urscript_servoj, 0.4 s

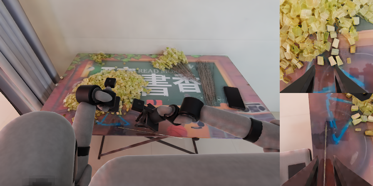R joints -19 45 -57 -127 12 40 -26, 379 60 64, 12 69 -71, 99 -16 1, 22. L joints 13 17 0 -138 33 89 19, 470 180 70, 50 -7 -86, -15 -99 0, 28. Torso joints 595. Base. Camera 61 60 586, 69 -2 -72, -2 -100 0
servoj([-0.3293, 0.7780, -0.9868, -2.2137, 0.2009, 0.6918, -0.4480]) # right
rq_move(193) # right
servoj([0.2188, 0.2984, -0.0019, -2.4016, 0.5792, 1.5571, 0.3389]) # left
rq_move(176) # left
set_torso([0.595])
set_base([0.000, 0.000, 0.0000])

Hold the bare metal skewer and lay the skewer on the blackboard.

servoj([-0.3003, 0.7819, -0.9875, -2.1637, 0.1861, 0.6246, -0.4480]) # right
rq_move(194) # right
rq_move(174) # left
